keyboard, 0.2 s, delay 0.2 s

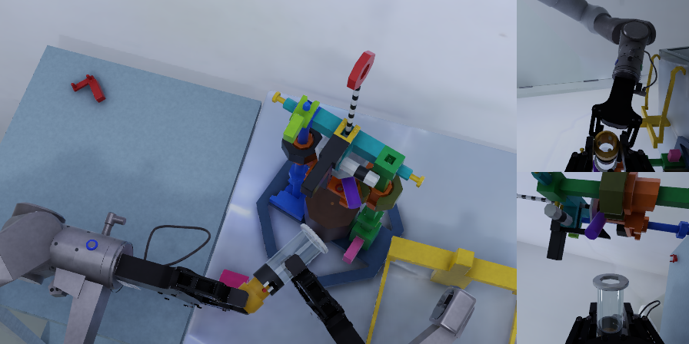R 39 871 271, -59 -29 76, -9 95 30, 32. L -22 878 235, 95 -9 -30, 12 99 7, 32. Camera 1031, 0 91 41, 100 0 0

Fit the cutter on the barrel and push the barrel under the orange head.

R> x32 L> d4 w4 x32
